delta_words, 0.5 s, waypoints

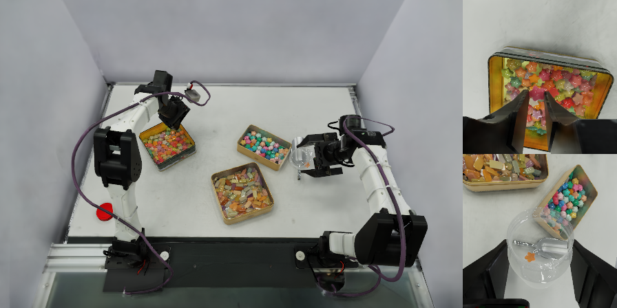R 242 770 450, -31 88 35, -14 -40 90, 73. L -208 845 641, 26 90 35, 67 9 -74, 17. Camera 943, 1 86 52, 100 -1 0

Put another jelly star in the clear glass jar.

R tipaway 0 close 41 L right 1 up 21 away 2 tipaway 3 close 3
